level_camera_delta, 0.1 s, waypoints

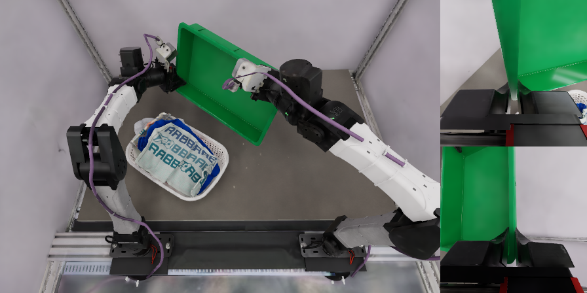R 114 470 477, -32 27 91, 42 -82 39, 13. L -159 640 634, 74 35 57, 60 0 -80, 11. Camera 860, -3 87 49, 100 4 0

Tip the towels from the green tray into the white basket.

R576550514476508522487 L549504494491503506489
